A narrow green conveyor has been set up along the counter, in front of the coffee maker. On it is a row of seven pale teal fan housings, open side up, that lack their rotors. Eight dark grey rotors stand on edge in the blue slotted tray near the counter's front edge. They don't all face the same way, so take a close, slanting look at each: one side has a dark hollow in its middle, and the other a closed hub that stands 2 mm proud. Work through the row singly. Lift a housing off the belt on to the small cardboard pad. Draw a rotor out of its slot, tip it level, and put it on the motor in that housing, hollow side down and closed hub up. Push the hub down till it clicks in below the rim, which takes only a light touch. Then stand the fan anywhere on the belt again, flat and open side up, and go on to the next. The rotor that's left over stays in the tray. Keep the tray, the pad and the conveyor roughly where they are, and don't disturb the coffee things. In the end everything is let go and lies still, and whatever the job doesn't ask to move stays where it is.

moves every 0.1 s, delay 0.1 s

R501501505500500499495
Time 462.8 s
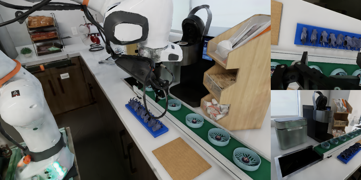C529 R504581382491596525437475573084e400477344

R501502510500501498495
R504507531500503495500
R506512551501506492500
R507518572501508489500
R507522583501509488500
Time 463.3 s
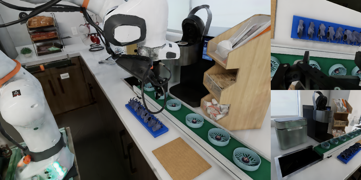C529 R506583391497597525437479575079e401476346

R507523588501510487500
R508524588501511487500
R510524586501511487500
R511524585501511488500
R512526584501511488500
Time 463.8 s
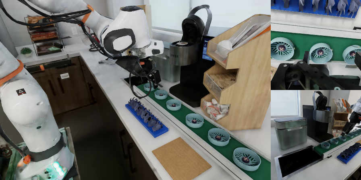C529 R509590424517595525443489581079e408475355

R514526584500511488500
R513531573498510491500
R512536561497509494500
R512531537498507497500
R513524520499505499500
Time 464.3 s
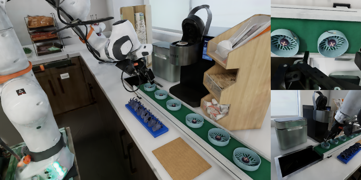C529 R509600452532593520451498587079e420477371

R512512508500503499500
R510503503
R507499502
R505497502
R505498501
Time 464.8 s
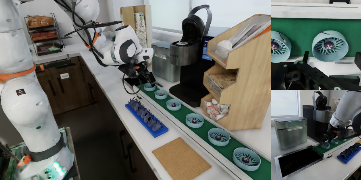C529 R511605455532593519454498589079e426479376

R504499501
R502500501
hold
hold
hold
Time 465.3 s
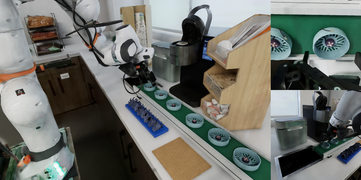C529 R512605455533592519454499589079e427479376

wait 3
R500502499499500501500
R499504498
R497510497498500502500
R496516495497500503500
R496516495497500503500
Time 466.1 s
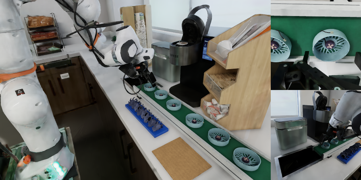C529 R512606455533593518454499589079e428480377

R496514495497500503500
R498508497
R499503498
hold
hold
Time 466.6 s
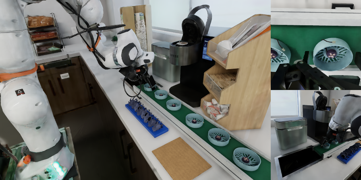C529 R511611454531594517454499589079e429481378

R499500498
R499500498
R499500498
R499500498
R499500499499500500460
R499500499500500500460
R499500500500500500460
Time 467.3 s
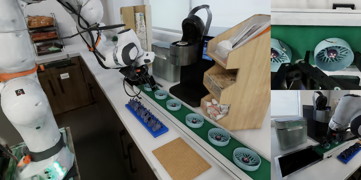C529 R511611454530594516454500589071e429481378

R499500500500500500460
R497494499500500500460
R495488497500500500460
R490471494
R485455491
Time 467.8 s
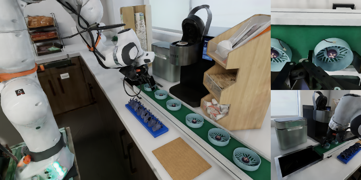C529 R511610454530594515455500589067e428480377

R486456479500493500490
R488464466500488499490
R493479448500481500490
R496491447500482500490
R500496439501479499490
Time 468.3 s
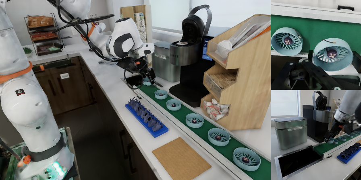C529 R510599446527594518445500583067e419477370

R498498451501482499490
R500497446502478499490
R498496457502481498490
R500496443502475499490
R502496429502470499490
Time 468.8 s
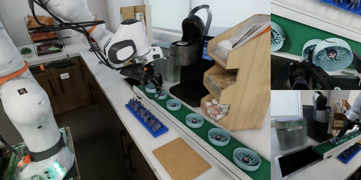C529 R513599427522595523426500567067e415476361

R504496416503464499490
R506496409503462499490
R506496410504461499490
R508495413504460499490
R512495417504460499490
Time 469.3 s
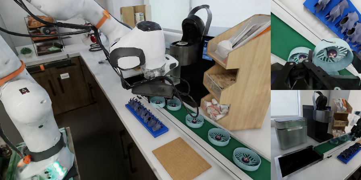C529 R515600394508595530404499529067e414476351

R516495417503461498490
R519498414502461498490
R522505412500462498490
R524511411498462498490
R526530423496468497490
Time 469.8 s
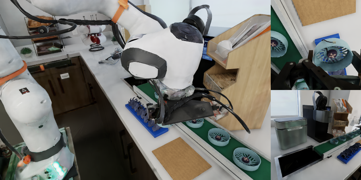C529 R517598362492593536402500479067e420477349

R528548434495473496490
R522557455494482498490
R516558470494489499490
R510545483495494501490
R508530489497497500490
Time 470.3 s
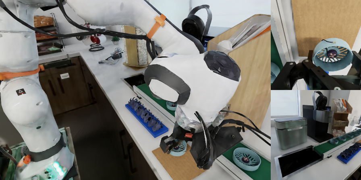C529 R522612345486594532412502453067e440483364

R507518490498499500490e516508499
R506511490e509504492
R505507489
R504504488
R505503489
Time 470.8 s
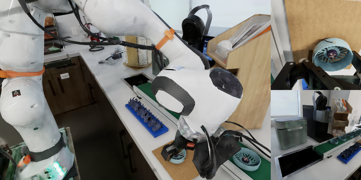C529 R522619345482593531412499452067e447486367

R505502491498500498490
R505502491498500498490
R505502491498500498490
R505501490498500498490
R504501491
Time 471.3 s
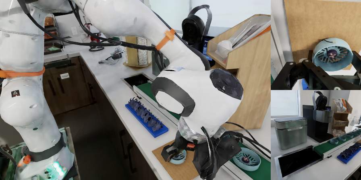C529 R522620344483593531412500452067e447487367

R502501493
R501501496
hold
hold
hold
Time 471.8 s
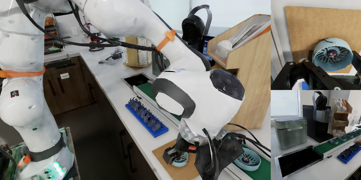C529 R523620342484594530412500452067e447487366

hold
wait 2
R499502500500501501514
R498504500500501501513
R498504500500501501513
R498503501500501500506
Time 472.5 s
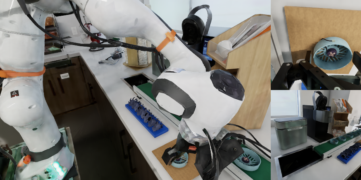C529 R523620342483594530413500451077e448487366

R499502501e499499494
Re498498494
R499494502
R499487502
R500469503
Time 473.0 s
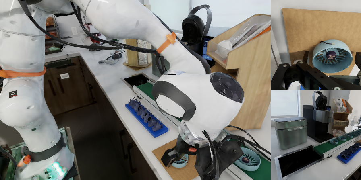C529 R523622342483594529413499451080e448487366

R500453505
R494451519504502501500
R488455533506503502500
R479469555508502504491
R471482571509502505491
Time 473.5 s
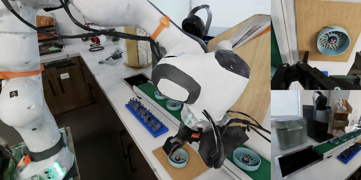C529 R524610345483594530413500451078e441483363

R465491581509502506495
R463495585510502507500
R468499570509502505500
R475501554508503504500
R483510532506504502500
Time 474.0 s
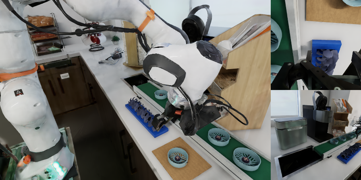C529 R516608371476590536414498449071e434480362

R489518518505504501500
R492523510504504500500
R495528507503503500500
R496524505
R498519505e510504504
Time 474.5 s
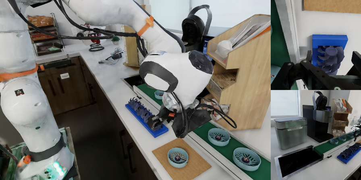C529 R513613376476588540413499451071e436481364

R498512505
R499506504
R499502503502502499500
R499501503
R499501504
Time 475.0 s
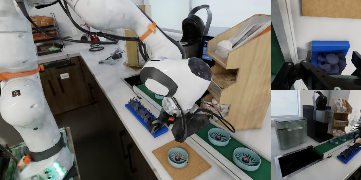C529 R513617376476589539413498451071e438482365

R498501505
R498501504
R497501503
R498500502
R498499501
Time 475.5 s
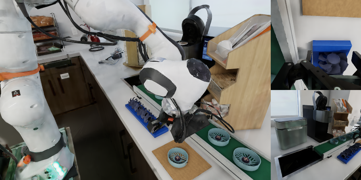C529 R513618377477588541412499452071e438482365

R499498501
R500498501
R500498501
R500498501
R500498500
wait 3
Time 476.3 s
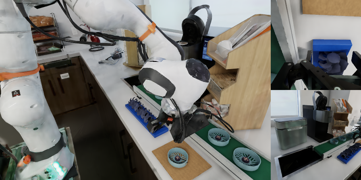C529 R513617377477588541412500452071e438482365

hold
hold
R498500499500499500460
R497500499500499500460
R497500499500500500460
R498500499500500500460
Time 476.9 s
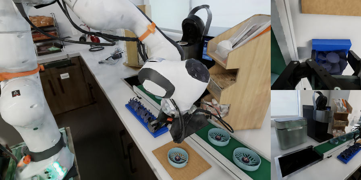C529 R512617377477588542412500452054e438482365

R499500499500500500460
R499500499500500500460
R500497499500500500460
R500494499
R500481499
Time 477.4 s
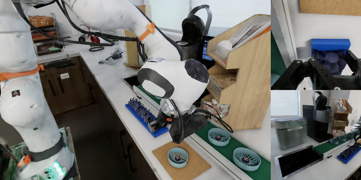C529 R512617377477588542412500452050e437481364

R499468499
R498459497498500500490
R497453495496500500490
R499463489490501497490
R500475483484502494490
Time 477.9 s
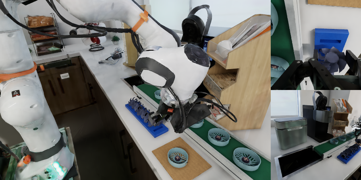C529 R514607376480589540413502451050e430479360

R503491477476503489490
R505502474470503485490
R507507473466503482490
R508508472465503480490
R510508469465503479490
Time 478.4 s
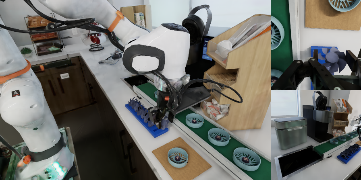C529 R517604366497600507413500451050e419476354

R511508467465503478490
R512508465465503478490
R513508464465503478490
R515508464465503478490
R518510463465503478490
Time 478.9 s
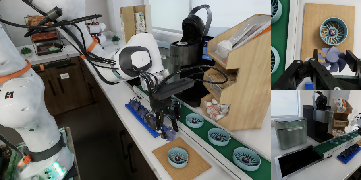C529 R520606353524589462413502450050e416476356

R519510464466504480490
R520510467467504481490
R520509475474503485490
R520507483480502488490
R519507491487501492490
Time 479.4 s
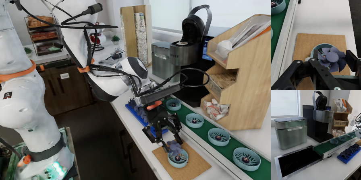C529 R521609342538562432413501451050e425477362

R516506495492501495490
R513507497495500497490
R512507497496500498490
R511505498496500497490
R512504498497500497490
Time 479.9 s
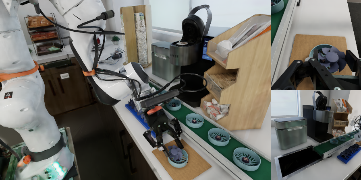C529 R522613340539558428412499452050e431479365

R513502499497500497490
R513501499497500497490
R513501499497500497490
R513500499497500497490
R513500499497500496490
R512500499497501497490
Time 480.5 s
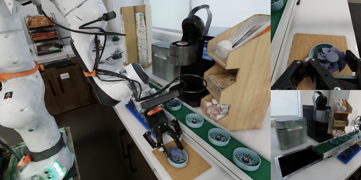C529 R522613340539557428413499451050e432479365

R508501498498501498490
R505501498
R502500498
R500499498
R498498498
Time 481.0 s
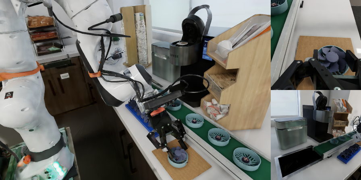C529 R525614340540555426412499452050e435481367

R498498499
R498498500
R498498500
R498498500
R498498500
R498498500
R498498500
R498499500500499500514
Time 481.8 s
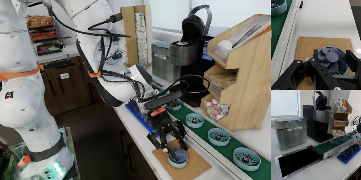C529 R525614340540554426412500452050e435481367

R498500500500499500514
R497501500500500500514
R497501500500500500507
R498498500
R499495500
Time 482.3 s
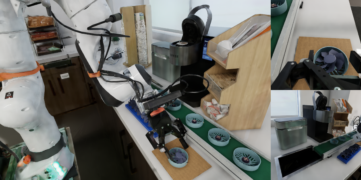C529 R525614340540554426412499452064e435481367

R500489500501500500500
R499485500502500501500
R499488500510500506500
R498493501517500511500
R497498501527500517460
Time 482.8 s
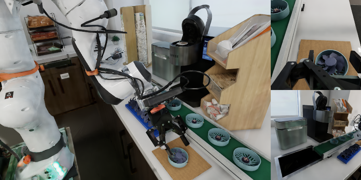C529 R526611340540558429413501452064e431479365

R498499499533500520460
R500499499536500521460
R503498500535499519460
R507498501526498513467
R508500502524498512476
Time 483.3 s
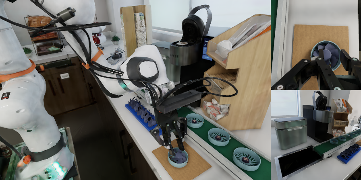C529 R523611340520589459411499454027e423477357

R508502503519498509486
R509503503524498512500
R510503501524498512500
R510503500524498513500
R511505499517498510500
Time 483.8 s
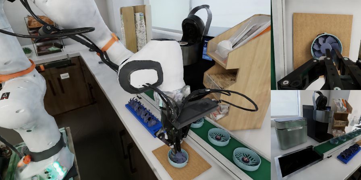C529 R522610341507599488411501454008e423477355

R511507499509498507500
R509512500504498504500
R507514500502498503500
R506516500
R506516500
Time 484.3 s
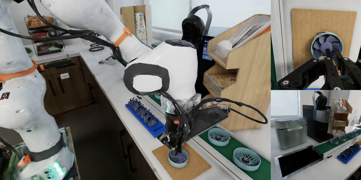C529 R522612341501600499412500452008e427478356

R506516500
R505516500
R504516501
R503515501
R503512502
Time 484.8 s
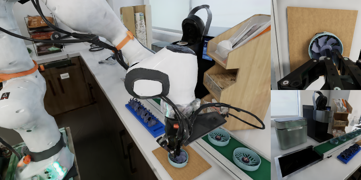C529 R521615341499600499412499452008e429478357

R504509502
R506508502
R507507501
R508502501
R509497501
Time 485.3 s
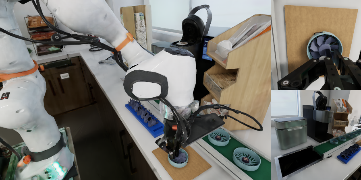C529 R521616341499600499412499452008e429478357

R510489500
R512481500
R511483500503500501540
R508487500506499502540
R507494500513499505540
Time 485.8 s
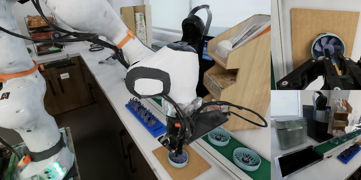C529 R523613342500600500412500452016e429478357

R507499499518499508540
R510503496520499509540
R514507494520499509540
R515508494515498507535
R514509496511498506526
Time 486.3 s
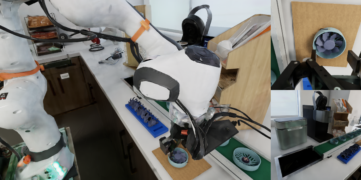C529 R523612342493597522412504453061e433480356

R512507498506498504517
R510505500504499503508
R508503500502499502500
R506502500
R506501500
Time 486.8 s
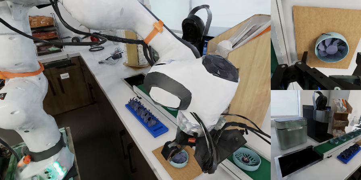C529 R525614341489596527412504452083e439482357

R505501500
R504502499
R502502500
hold
hold
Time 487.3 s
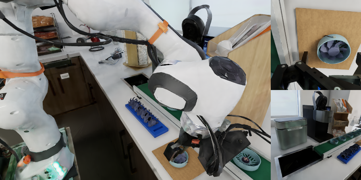C529 R526614341488595529412504452083e441483357

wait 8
R499500501
R498501501
R495507501501500501500
R493512501501500503500
R490517502501500504500
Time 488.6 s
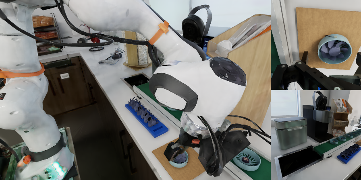C529 R526614342488595529413503452083e442483357

R489521501501500505500
R491520501500500504500
R493517500
R496512500
R498508499
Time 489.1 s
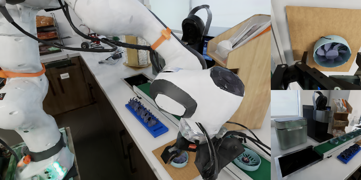C529 R523619342484594530412500452083e444485358

R498506499
R499506499
R499506499
R499505499
R499505498
R500503498
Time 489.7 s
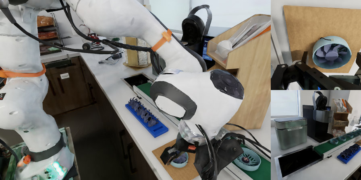C529 R523620342483594530412500452083e445485358

R501502498
R501500499
hold
hold
R500499500500500500460
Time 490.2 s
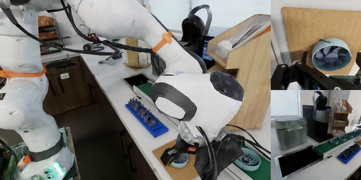C529 R523621342483594530412500452083e446485358

R500500500500500500460
R500500500501500500460
R500500500501500500460
R500495500500500500460
R499490500500500500460
